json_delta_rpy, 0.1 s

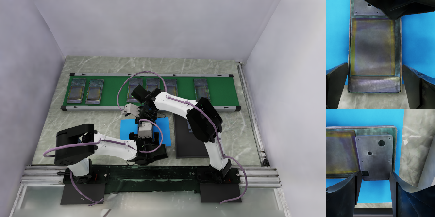R 266 22 35, 0 28 -96, 100 2 1, 44. L 163 40 31, 81 3 -59, 4 -100 1, 80. Camera -181 -15 962, 49 -3 -87, -1 -100 3

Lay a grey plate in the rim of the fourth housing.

{"right": {"grip": 0.39}, "left": {"position": {"x": 0.2, "y": 0.1, "z": -0.5}, "grip": 0.72}}
